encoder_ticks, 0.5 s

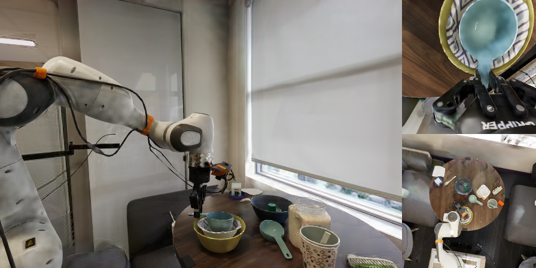R joints 20 -14 -13 -131 -4 114 -127, 453 51 94, -6 1 -100, -68 -74 4, 23. Camera 171 -556 418, 44 89 -7, 90 -44 -2
2279,1883,1899,558,2007,3342,604,23

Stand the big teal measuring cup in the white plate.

2281,1876,1895,541,2010,3363,596,50
